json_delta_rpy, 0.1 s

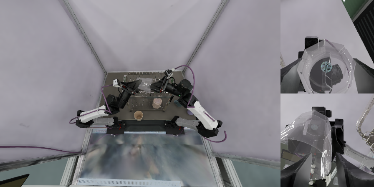R 145 -30 510, 37 92 16, 41 0 -91, 36. L 155 32 539, 76 -51 40, -40 10 91, 73. Camera -165 14 960, 50 3 -87, 1 -100 -3

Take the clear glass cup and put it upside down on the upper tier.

{"right": {"position": {"x": -3.0, "y": -19.0, "z": -1.0}, "rotation": {"roll": -0.4, "pitch": 0.0, "yaw": -0.4}, "grip": 0.40}, "left": {"position": {"x": 0.5, "y": -1.2, "z": -0.2}, "rotation": {"roll": 0.8, "pitch": 0.0, "yaw": 0.1}, "grip": 0.34}}
